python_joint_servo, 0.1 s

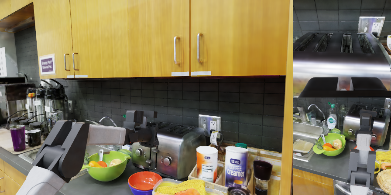R joints 9 142 124 4 8 2, 699 92 171, 97 3 -23, 3 -100 0, 0. Camera 0 -399 477, 78 61 -11, 61 -79 -3
arm.servo_j([0.161, 2.473, 2.172, 0.066, 0.131, 0.030])
arm.gripper.move(0.000)

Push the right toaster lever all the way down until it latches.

arm.servo_j([0.166, 2.520, 2.086, 0.117, 0.114, 0.026])
